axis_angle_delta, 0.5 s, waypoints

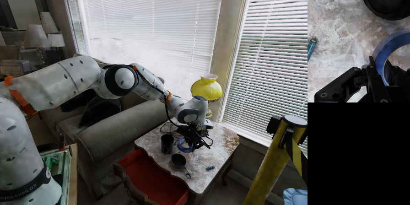R 729 101 62, 0 0 -100, -35 94 0, 17. Camera 236 -437 728, 36 82 -45, 92 -40 0

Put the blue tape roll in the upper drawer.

position: -9.5 -8.1 2.0; rotation: -0.64 0.61 -0.46 0.5; gripper: 0.0
